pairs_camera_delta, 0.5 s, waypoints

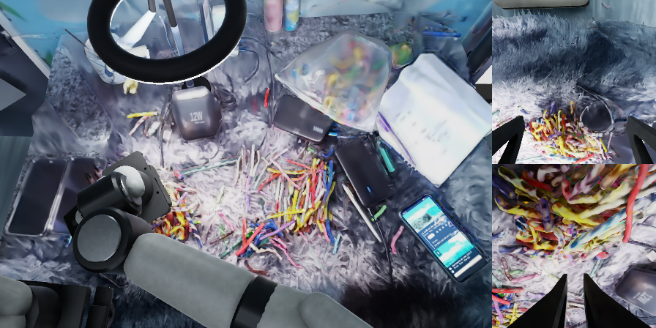R -149 55 619, 12 19 98, -49 -84 22, 14. L -228 200 502, 7 36 93, -100 -4 9, 89. Camera 683, -5 -39 -92

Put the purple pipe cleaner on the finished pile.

R: position x=+183 y=+38 z=-2 rotation rx=-5.7 ry=+2.9 rz=-3.8 grip=-1 | L: position x=+1 y=+3 z=+1
